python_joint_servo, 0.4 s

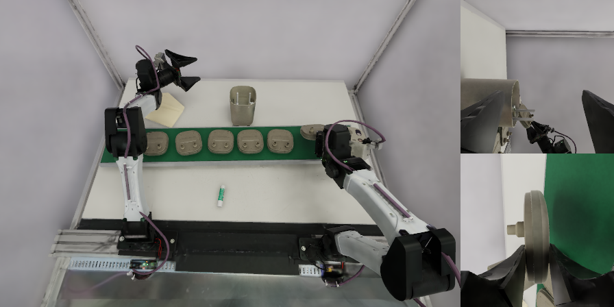R joints 13 65 39 -11 28 91, 352 -277 160, 80 -30 -53, -58 -11 -81, 23. L joints 4 138 103 37 50 -94, 616 197 211, 69 -73 -2, 3 0 100, 88. Camera -124 11 844, 50 3 -87, 5 -100 -1
right.servo_j([0.229, 1.132, 0.689, -0.193, 0.491, 1.596])
right.gripper.move(0.023)
left.servo_j([0.077, 2.401, 1.801, 0.654, 0.872, -1.647])
left.gripper.move(0.088)

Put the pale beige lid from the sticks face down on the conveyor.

right.servo_j([0.221, 1.228, 0.683, -0.066, 0.472, 1.653])
right.gripper.move(0.011)
